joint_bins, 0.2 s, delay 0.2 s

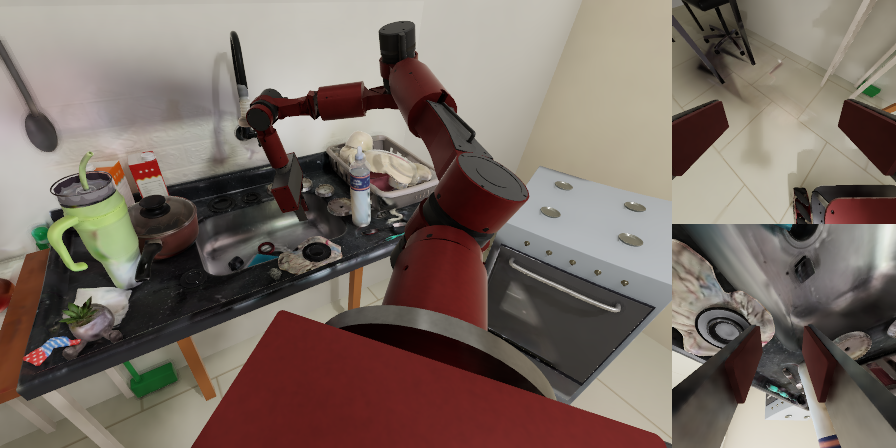R joints 19 28 -30 -75 93 95 -10, 399 -716 90, -23 -19 -96, 35 -93 10, 33. L joints -66 -89 107 -128 18 56 -16, 470 417 -130, 76 -1 -65, 0 -100 2, 92. Torso joints 569. Base. Head -69 37. Camera 52 -54 606, 28 -75 -60, -93 -36 1

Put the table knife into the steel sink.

123 130 121 122 121 135 122 89 128 128 128 128 128 128 128 254 128 128 128 128 128 128
